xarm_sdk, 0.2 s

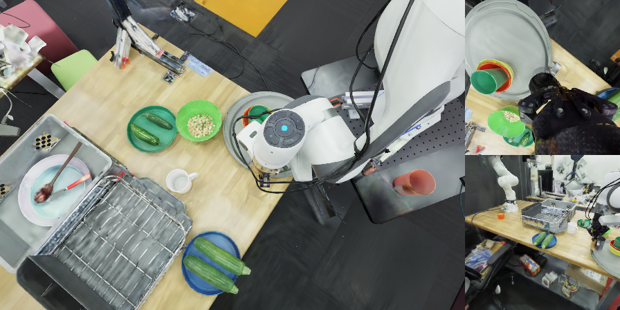R 477 37 118, -2 0 -100, 36 93 -1, 5. Camera 615 165 854, -9 -27 -96, -94 33 0
arm.set_servo_cartesian([477.0, 36.8, 117.6, -179.6, -0.8, 158.6])
arm.set_gripper_position(44)

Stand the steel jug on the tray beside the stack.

arm.set_servo_cartesian([432.3, -4.3, 98.7, -180.1, -0.2, 152.1])
arm.set_gripper_position(5)
